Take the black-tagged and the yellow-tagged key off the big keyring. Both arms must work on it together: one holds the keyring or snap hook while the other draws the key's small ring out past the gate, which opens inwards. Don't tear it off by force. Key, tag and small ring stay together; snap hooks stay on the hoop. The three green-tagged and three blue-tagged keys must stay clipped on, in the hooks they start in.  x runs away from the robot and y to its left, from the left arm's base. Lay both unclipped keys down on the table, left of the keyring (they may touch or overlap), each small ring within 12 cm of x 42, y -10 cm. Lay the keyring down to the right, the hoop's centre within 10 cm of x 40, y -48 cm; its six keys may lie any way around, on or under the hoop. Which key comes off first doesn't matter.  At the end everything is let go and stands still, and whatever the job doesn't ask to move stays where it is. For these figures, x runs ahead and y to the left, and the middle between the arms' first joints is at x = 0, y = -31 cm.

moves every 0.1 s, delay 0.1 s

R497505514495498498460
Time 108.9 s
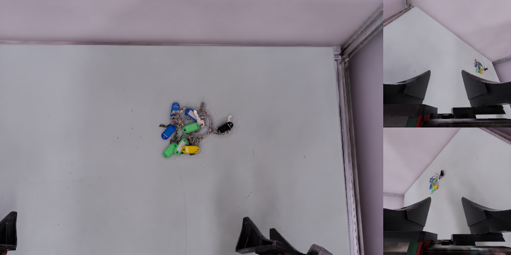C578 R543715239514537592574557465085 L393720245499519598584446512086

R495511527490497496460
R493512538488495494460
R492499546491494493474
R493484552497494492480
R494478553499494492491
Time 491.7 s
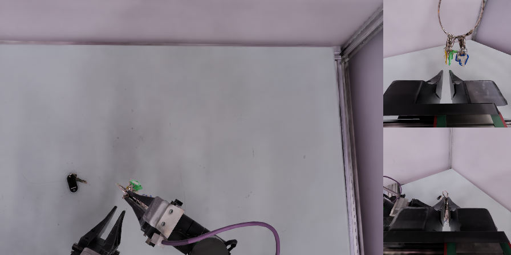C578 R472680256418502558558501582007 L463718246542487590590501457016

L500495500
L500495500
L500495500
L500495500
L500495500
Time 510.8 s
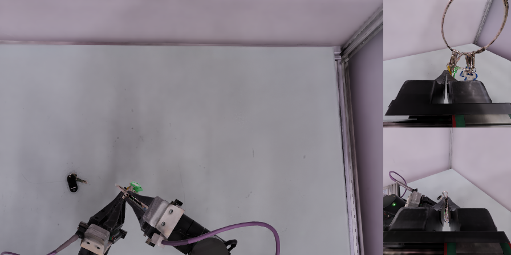C578 R472680256418502558558501582007 L467713257540486590591498459000

L492512488
L491513487498499502500
L492512489
L493511490499499502516
L494510491499499502516
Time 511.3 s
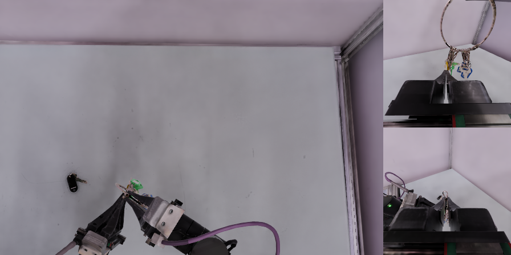C578 R472680256418502558558501582007 L466714254541485590591497459001

L494511492498499503514
L494512494498499503500
L494512495498499503500
L493512496498499503500
L494512496498499504500
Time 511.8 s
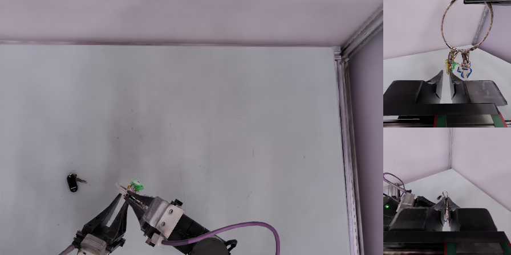C578 R472680256418502558558501582007 L466713253540485591591496459016

L494513496498500504500
L496510497498500503500
L497507498
L499503499
L499502500
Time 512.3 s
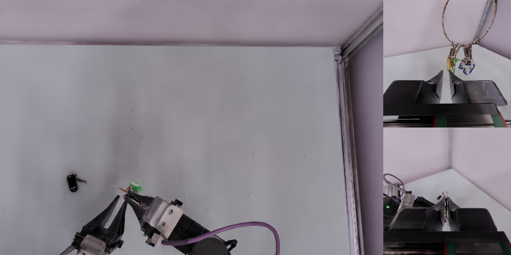C578 R472680256418502558558501582007 L464716252539487591592498460016

hold
hold
hold
hold
hold
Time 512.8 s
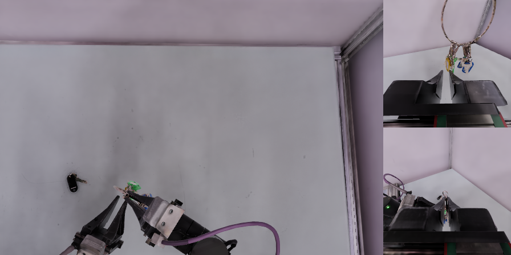C578 R472680256418502558558501582007 L464716252539487591592498460016

hold
hold
hold
hold
hold
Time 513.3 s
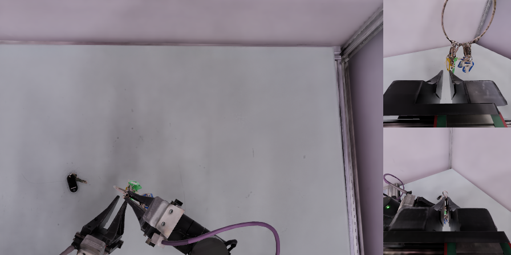C578 R472680256418502558558501582007 L464716252539487591592498460016

hold
hold
hold
hold
hold
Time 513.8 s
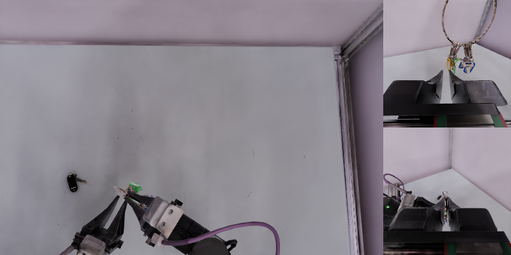C578 R472680256418502558558501582007 L464716252539487591592498460016

hold
hold
hold
hold
hold
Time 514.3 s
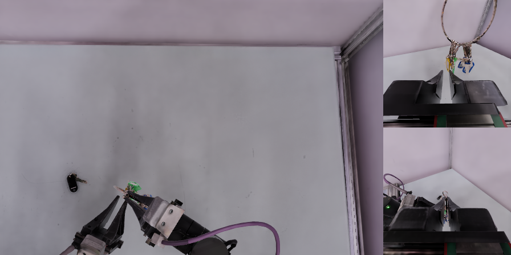C578 R472680256418502558558501582007 L464716252540488591592498460016

hold
hold
hold
hold
hold
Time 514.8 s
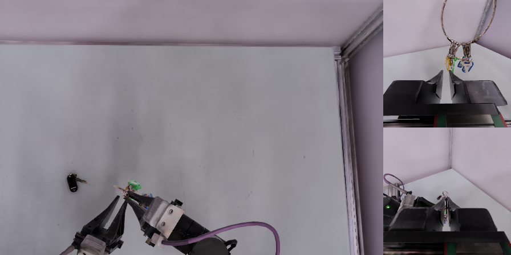C578 R472680256418502558558501582007 L464716252540488591592498460016

hold
hold
hold
hold
hold
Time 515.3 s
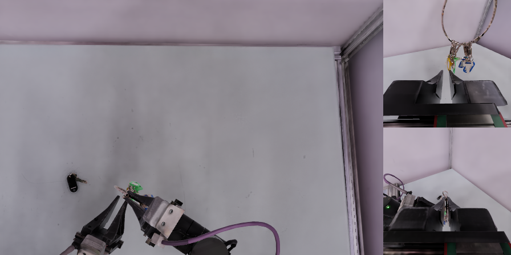C578 R472680256418502558558501582007 L464716252540488591592498460016

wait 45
L502500499
L504500499
L505500498
L506500498
L504500500
L502500502
L500500503
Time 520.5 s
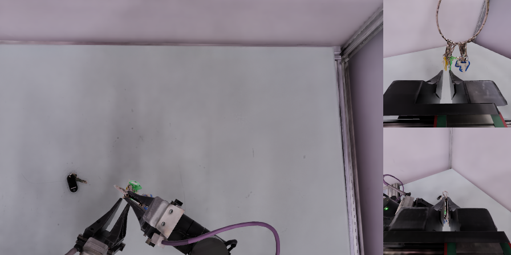C578 R472680256418502558558501582007 L466716250541488590591498458016

L500500503
L500500503
L501500503
L502500503
L502500502
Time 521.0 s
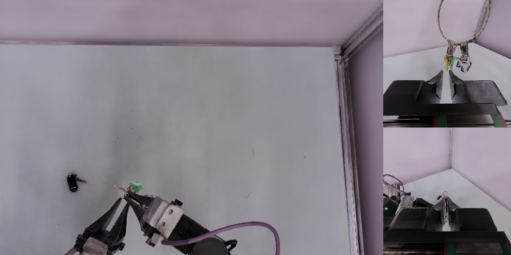C578 R472680256418502558558501582007 L466716251540487591591498459016

L502502501
L501504500
L501504500
L501502500
hold
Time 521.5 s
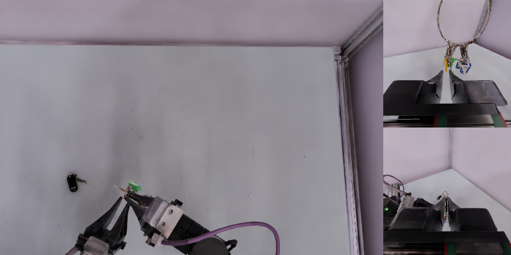C578 R472680256418502558558501582007 L466716251540487591591498460016

hold
hold
hold
hold
hold
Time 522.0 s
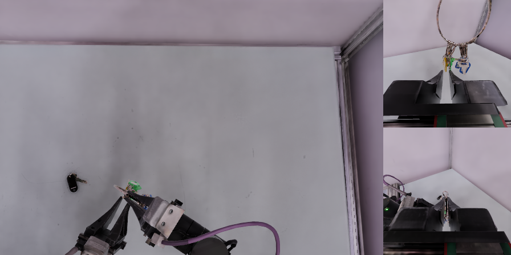C578 R472680256418502558558501582007 L466716251540487591591498460016

hold
hold
hold
hold
hold
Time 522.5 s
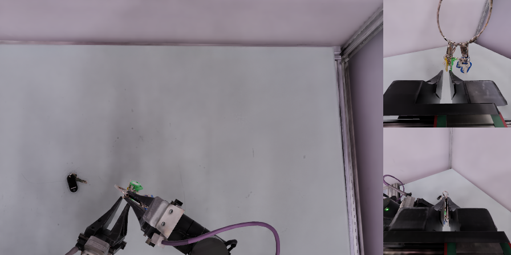C578 R472680256418502558558501582007 L466716251540488591591498460016

hold
hold
hold
hold
hold
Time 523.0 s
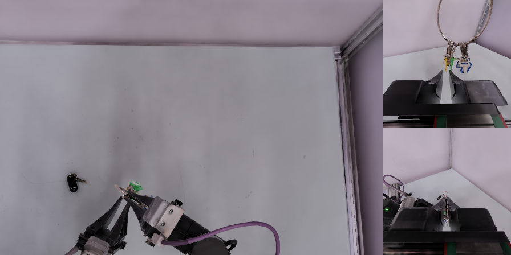C578 R472680256418502558558501582007 L466716251540488591591498460016

hold
hold
hold
hold
hold
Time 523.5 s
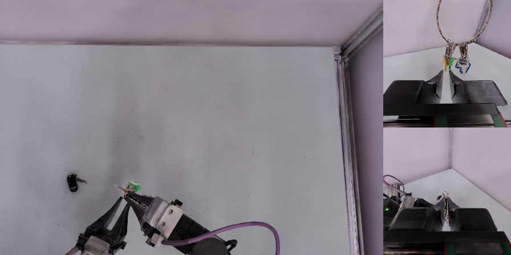C578 R472680256418502558558501582007 L466716251540488591591498460016

hold
hold
hold
hold
hold
hold
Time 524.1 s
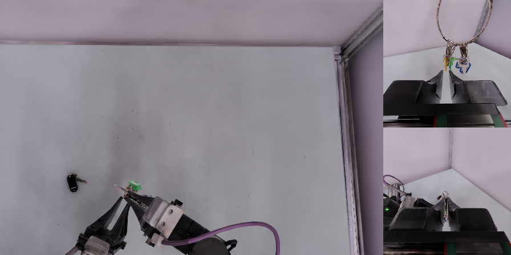C578 R472680256418502558558501582007 L466716251540488591591498460016

hold
hold
hold
hold
hold
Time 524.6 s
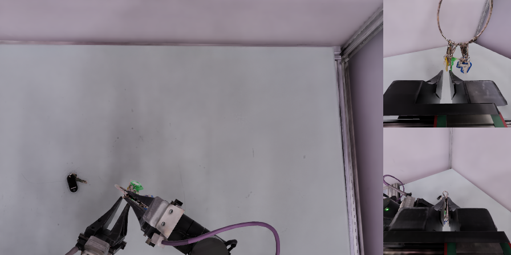C578 R472680256418502558558501582007 L466716251540488591591498460016

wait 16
L500500502
L501500504
L501499506
L502500506
L502502506
L501504507
L500505508
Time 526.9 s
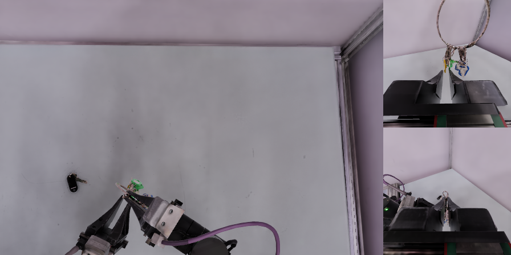C578 R472680256418502558558501582007 L467715252540486591591497460016

L499506509
L500507509
L500507509
L501508507
L501509504499502502500
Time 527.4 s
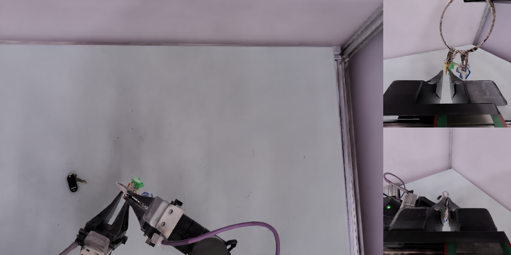C578 R472680256418502558558501582007 L467713254539485591592497461016

L502510503499502502500
L501510502499502502500
L501510502
L501510503
L500509502
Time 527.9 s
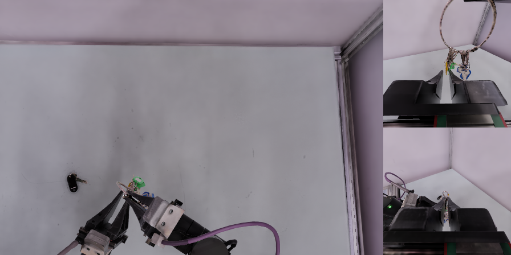C578 R472680256418502558558501582007 L467713255539485591592497460016

L500506501
L500501500
L500498500
hold
hold
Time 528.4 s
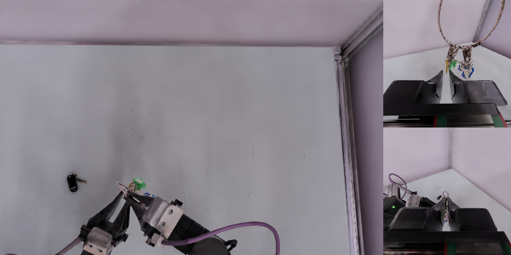C578 R472680256418502558558501582007 L467716255541487590591499459016

hold
hold
hold
hold
hold
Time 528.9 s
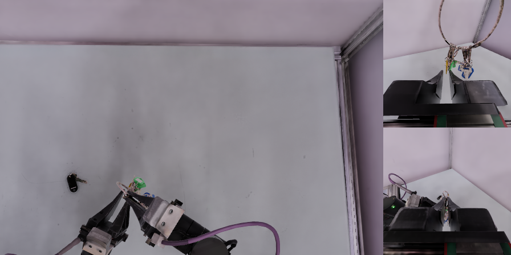C578 R472680256418502558558501582007 L467716255541487590591499459016

hold
L499501500
L498502501
L497502501
L497504501
L497505501
L498507500
L498507500
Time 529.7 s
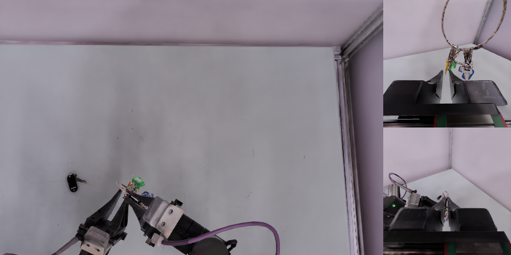C578 R472680256418502558558501582007 L466715256540486591591498460016

L499506499
L500506498
L500505497
L500506497
L500506497
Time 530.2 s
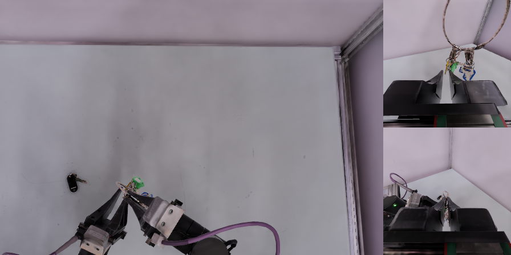C578 R472680256418502558558501582007 L466715257540485591591498460016

L499505498
L499505498
L499504498
L500502499
hold
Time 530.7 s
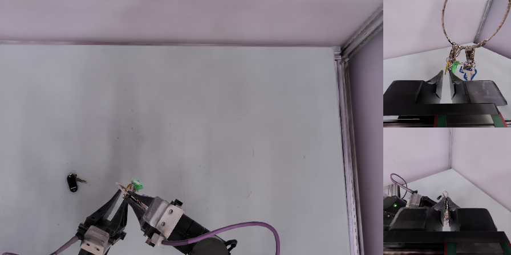C578 R472680256418502558558501582007 L466716256540486590591499459016

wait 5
L500501501
L499501502
L499502503
L498502504
L498501505
L497499506
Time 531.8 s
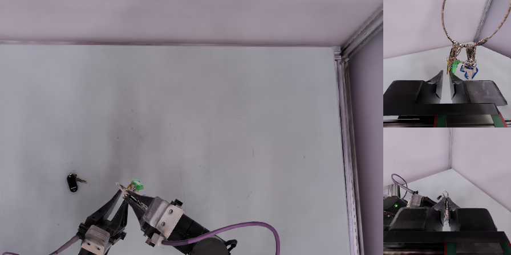C578 R472680256418502558558501582007 L466717256541487590591499459016

L498498506
L499497507
L500497505
L500497505
L501497504
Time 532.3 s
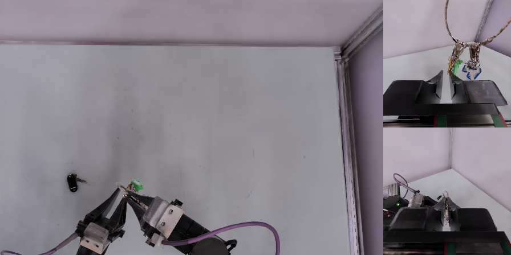C578 R472680256418502558558501582007 L465718257541488590591499459016

L501497504
L501497504
L500496504
L501496504
L501496503
L502496502
L502497501
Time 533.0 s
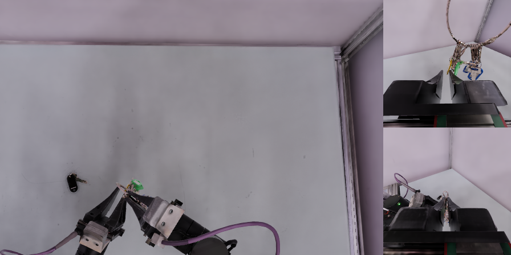C578 R472680256418502558558501582007 L465718258541487591591499459016

L501498501
hold
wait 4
L501499500
L502497500
L503496500499499500494
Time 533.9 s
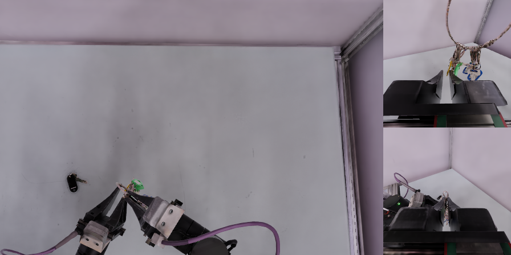C578 R472680256418502558558501582007 L465717258541487590591498459016

L504495499499499500494
L505495498500499500492
L504494496
L502494497501499499492
L501495497
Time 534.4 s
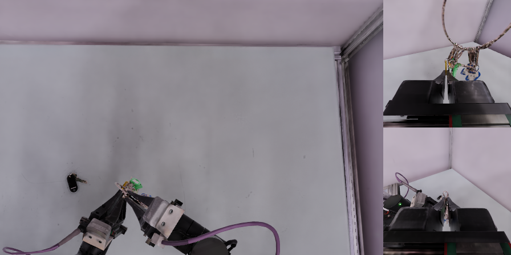C578 R472680256418502558558501582007 L467717259541488591591499459003

L501495497
L500495498
L500495498
L500495498
L500495499
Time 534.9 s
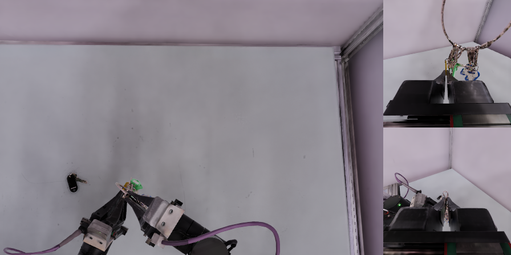C578 R472680256418502558558501582007 L467717259541488591591499459002

L500495499
L499495500
L499495500
L500496500
L500497500
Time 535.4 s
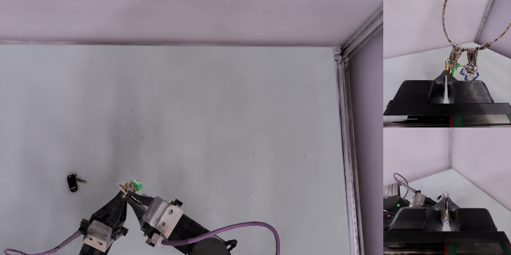C578 R472680256418502558558501582007 L467717258540488591591498459002

hold
hold
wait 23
L495499502503500507498
L491497505507500514498
R500502500 L486496507510500520498
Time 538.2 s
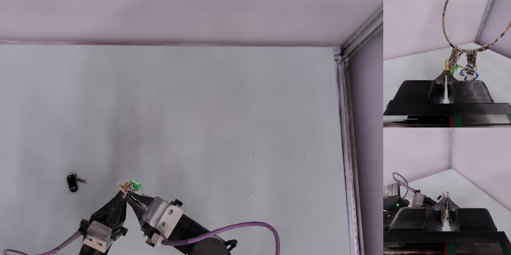C578 R472680256418502558558501582007 L467716258540487591592501460002

R500503500 L483497508512501524498
R500504500 L481498509512501526498
R500506500 L481500508512502528498
R500508500 L481501506511503528498
R500511500 L481502505511503529498
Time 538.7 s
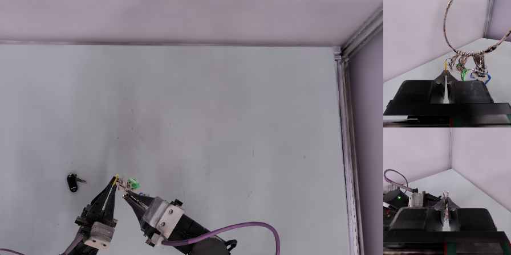C578 R472680256418502558558501582007 L462711263541483589590525463002

R500515500 L482502504510503530498
R500516500 L484502503510503530498
R500517500 L486501502510502530498
R499517501 L487501502510502530498
R499519501 L489501501509502530498
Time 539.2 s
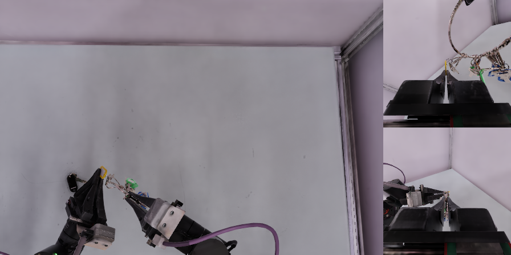C578 R472682256418501558558500582007 L455705266547481586577556471002

R499520501 L491499501509502530498
R500521501 L494496499509502530498
R500521501 L497494499510502530498
R500520501 L500493498510501529498
R499520501 L503491499510501529498
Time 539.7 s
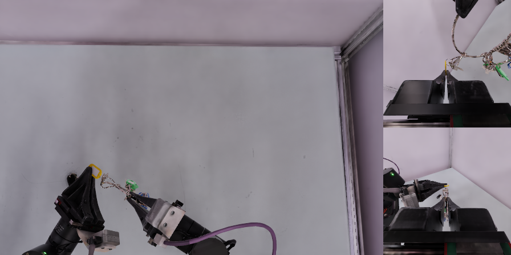C578 R473686256418501558558500582007 L452700267552484584555581480002

R499520501 L506490498511501528498
R499520501 L509488496511501528498
R500520501 L514490493511501527498
R500520500 L516491492511501527498
R500520500 L518493490511501527498
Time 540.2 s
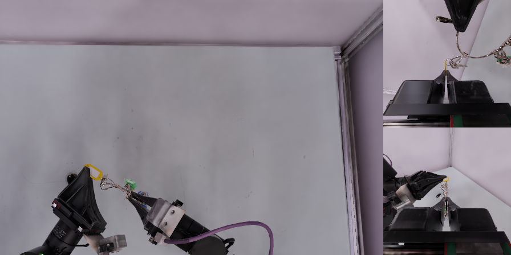C578 R472690256418501558558500582007 L453694265557490582524597495002

R500520500 L517495490512500527498
R500519500 L517496490512499527498
R500519500 L517497490512499527498
R500517500 L517498490513498527498
R500517500 L517499490513498527498
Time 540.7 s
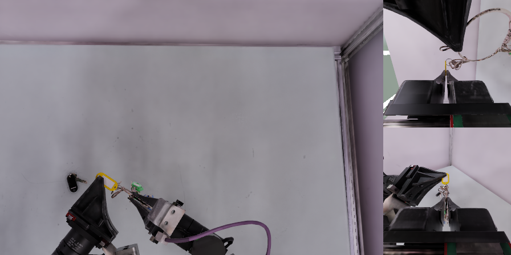C578 R472694256418501558558501582007 L460690261561496579494599510002

R500516500 L516502491509498520498
R500515499 L514504493505498513498
R500513499 L510506496502498507498
R501512499 L509509498500498504498
R501512500 L510510498
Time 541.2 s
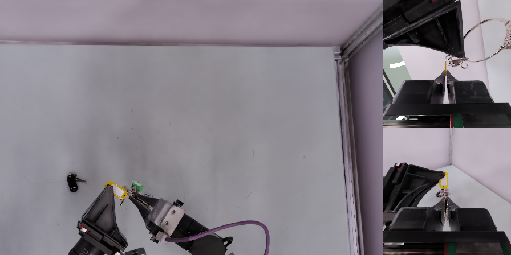C578 R472696256418501558558500582007 L464689257560499580475595520002

R500513500 L512511497
R500513499 L513512497
R500513499 L515512496
R501513499 L515512496
R501513499 L513511498
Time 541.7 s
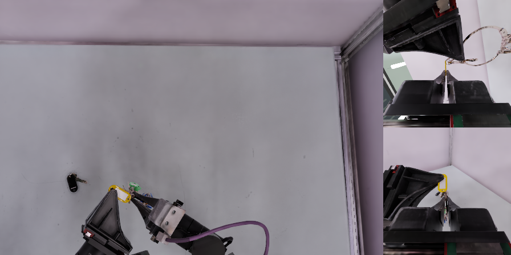C578 R472697256418500558558500582007 L466689255560499580474594520002

R500511499 L510510500
R500508500 L508508501
R500504500 L507505501
R500504500 L507505501
R500503499 L507503501
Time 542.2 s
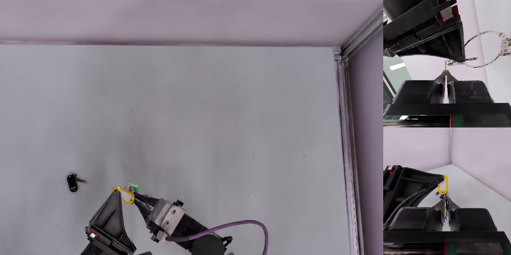C578 R472699256418501558558500582007 L467691255559501581473594519002

L505501500
L503498499
L502497499
L502497499
L502497499
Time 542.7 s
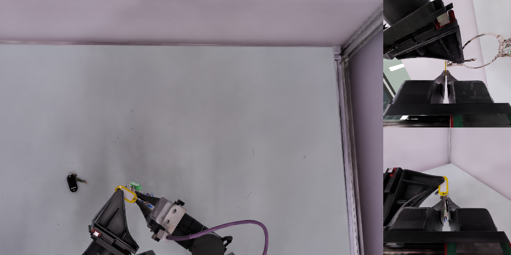C578 R473700256419502559559501581007 L468693255559502581472594518002

L502497499
L502498499
L502498499
L502498499
L501498499
L501498499
L501498499
L501498499
L501498499
L501499499
L501499499
L501498499
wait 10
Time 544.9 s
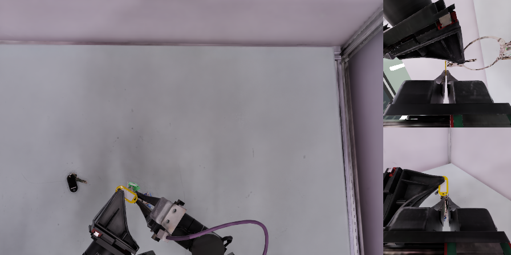C578 R473700256419502559559501581007 L469693255560501580473594519002

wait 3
L498497501
L497496503
L495494504
L494492506
L492492507
L490491508
L491492507
L489491509
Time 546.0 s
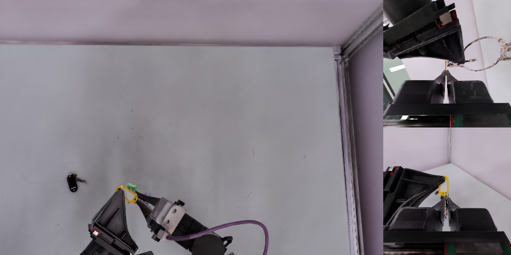C578 R473700256419502559559501581007 L469692255562502579473594519002

L487491510
L487491510501497499499
L487492509501496499499
L488493508501496499499
L489493508501495499499
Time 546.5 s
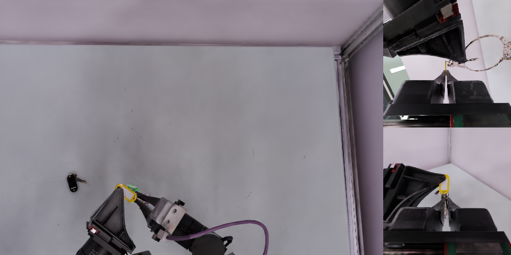C578 R473700256419502559559501581007 L469692256564502577473594520002

L488493508501495499499
L488493508501495499499
L489493507501495499499
R501499502 L491496506501496499499
R506499509500506500500 L494501502500497500499
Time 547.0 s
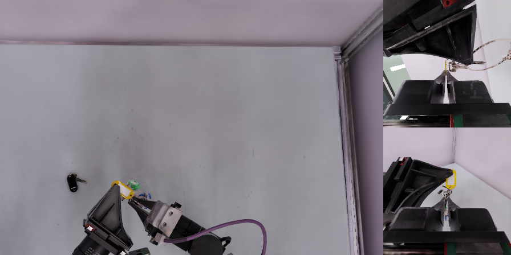C578 R471700254416502554554501584007 L467690257563500578474594520002

R508499511500507500500 L496502501
R508499511500507500500 L496502501
R507499510500506500500 L496502501
R505498507500505500500 L497502501
R503498505 L498502500
